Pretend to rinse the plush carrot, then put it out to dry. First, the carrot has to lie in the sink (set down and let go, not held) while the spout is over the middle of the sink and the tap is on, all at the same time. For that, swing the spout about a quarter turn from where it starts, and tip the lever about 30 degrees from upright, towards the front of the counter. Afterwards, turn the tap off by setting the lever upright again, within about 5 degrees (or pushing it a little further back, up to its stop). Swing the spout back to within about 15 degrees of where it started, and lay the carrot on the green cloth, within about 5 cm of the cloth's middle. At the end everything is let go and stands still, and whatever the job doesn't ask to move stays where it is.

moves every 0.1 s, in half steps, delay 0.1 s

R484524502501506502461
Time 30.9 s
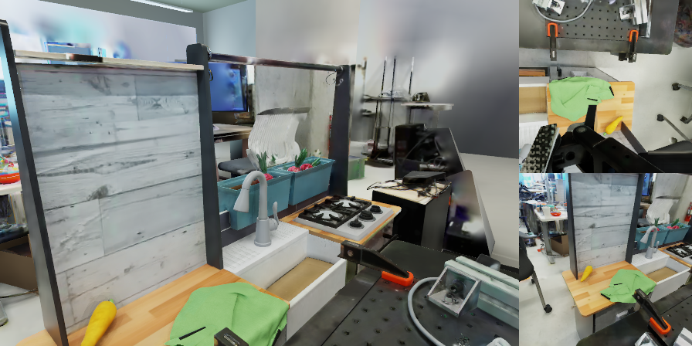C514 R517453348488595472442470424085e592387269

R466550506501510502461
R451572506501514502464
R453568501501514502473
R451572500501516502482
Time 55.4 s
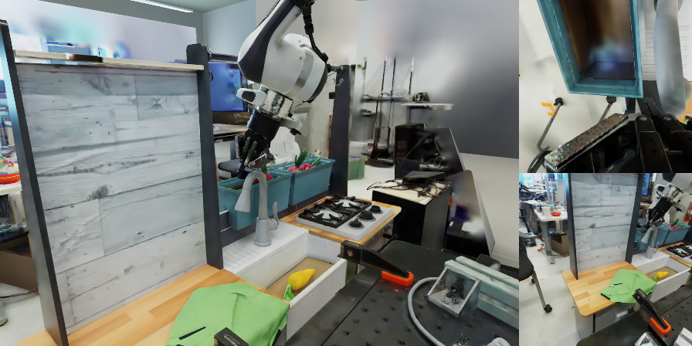C514 R484550442460591503561530427000e561431350

R530502478500514504500
R543496467498514505500
R554492462496514506500
R563492459496514506500
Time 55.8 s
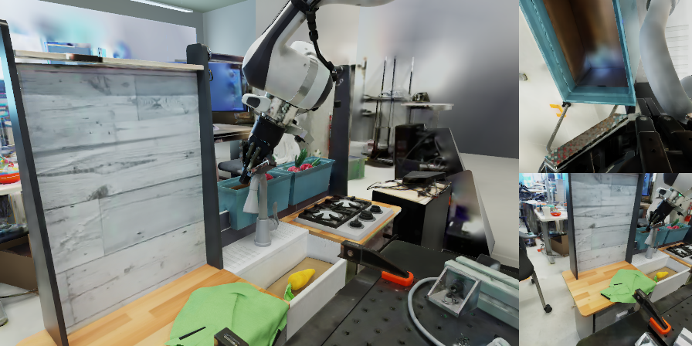C514 R486552440457590505555531423000e563431351

R566492464496514506500
R566492471498512505500
R562490477498512505500
R554490484500510504500
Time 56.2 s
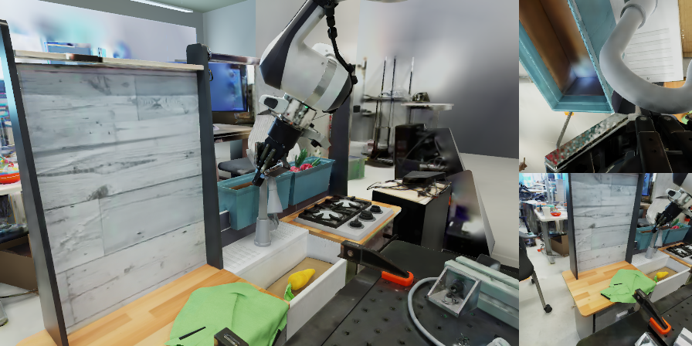C514 R495552438453588506548531418000e570428350

R539488485501508502500
R531488490501506502500
R524488491501506502500
R523488493501506502500
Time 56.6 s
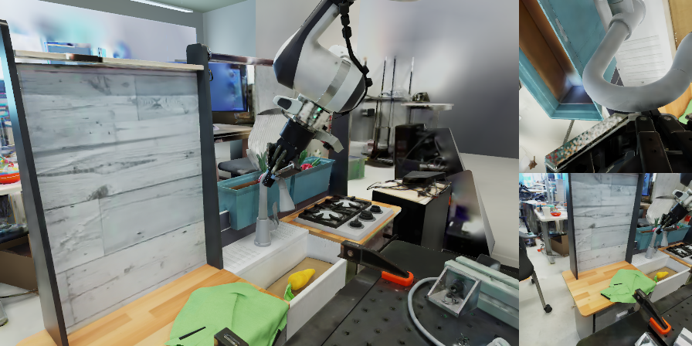C514 R501553437451587506544531416000e575427350

R521488494
R522488496502506499500
R523488498500506500500
R523488498500506500500
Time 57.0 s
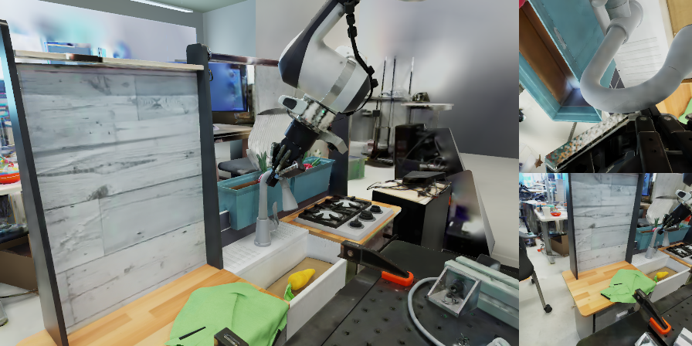C514 R503552437449586507542532415000e577427350

R520490497
R515490494
R510490492
R505490492
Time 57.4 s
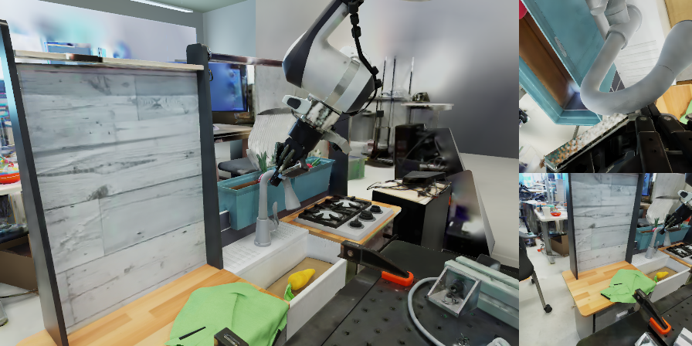C514 R505552438449586507540531414000e578427350

R505490492
R506490493
R507492495
R505494496
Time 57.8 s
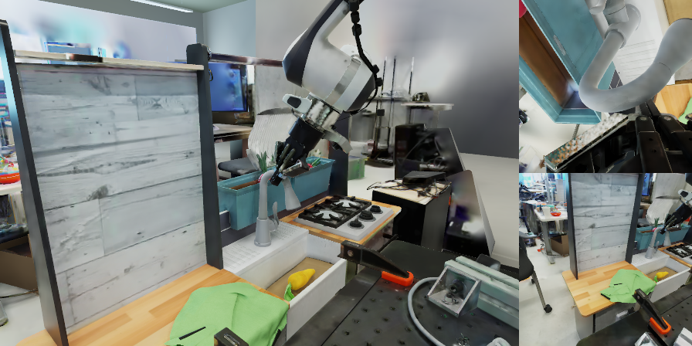C514 R505551437449586508540532414000e578426349

hold
hold
hold
R497502503
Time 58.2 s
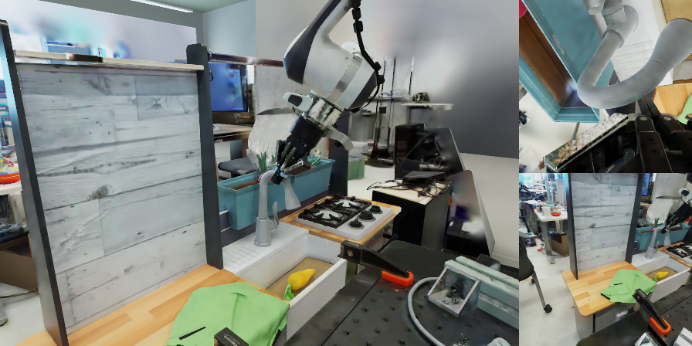C514 R506551437450586508540532414000e578425348

R497502503
R497502503
R497502503
R497502503
R497502503
R497502503
R497468499501500502534
R498432494501500502534
R519426516503500507531
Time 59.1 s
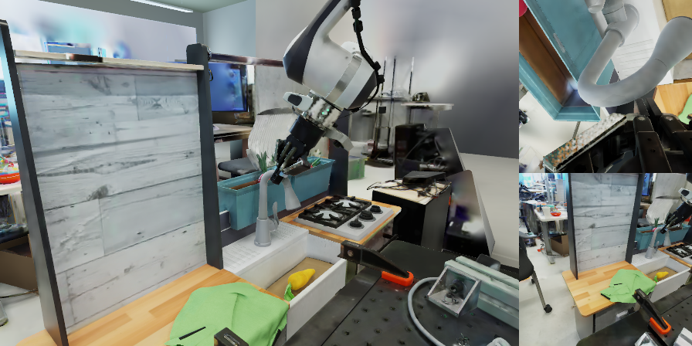C514 R505549437449586508540532414007e579424348

R544430532502500512522
R550456524500498511514
R557486536501494515506
R552508551503494518500
